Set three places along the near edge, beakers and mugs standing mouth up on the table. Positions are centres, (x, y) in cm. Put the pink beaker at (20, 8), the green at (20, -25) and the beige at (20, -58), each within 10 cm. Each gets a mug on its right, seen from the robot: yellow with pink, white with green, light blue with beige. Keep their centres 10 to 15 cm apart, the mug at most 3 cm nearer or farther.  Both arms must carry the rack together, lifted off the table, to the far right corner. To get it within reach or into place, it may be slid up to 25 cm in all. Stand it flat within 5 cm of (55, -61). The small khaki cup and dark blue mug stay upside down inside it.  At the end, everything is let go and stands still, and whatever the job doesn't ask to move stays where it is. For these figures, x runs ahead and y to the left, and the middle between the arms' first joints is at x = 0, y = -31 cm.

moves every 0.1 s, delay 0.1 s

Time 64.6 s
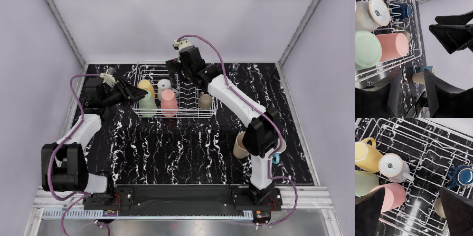C560 R500678410466556576591500541086 L465682387574522564539409485037

R481526490494498495500 L504497480493511482500
R483523493496499496500 L504499481493511483500
R486517494497499497500 L503503483493510485500
R485516494498499497500 L502504483492510485500
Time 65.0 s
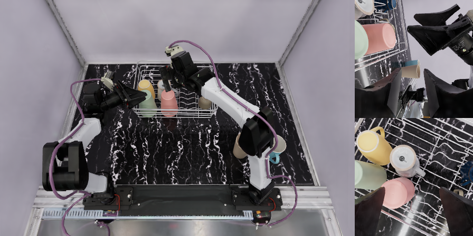C560 R493683406464560571589500545086 L465681383581511558522403488037

R486518495498499497500 L501501483493510485500
R487519496497499496500 L500501483493510486500
R488519497497499496500 L500501484493510486500
R489518497497498496500 L501500486493509486500
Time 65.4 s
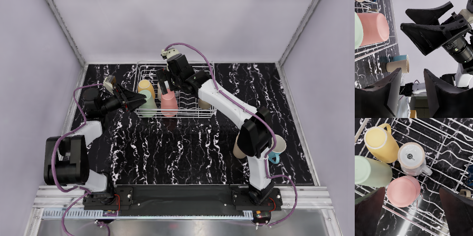C560 R490685404463561570588500547086 L465680380584504554511401491037

R490515497498498497500 L501501486493509487500
R491511498498498498500 L500501487494508489500
R490512497498497498500 L499500488494508489500
R489513496497496497500 L499500488494508488500
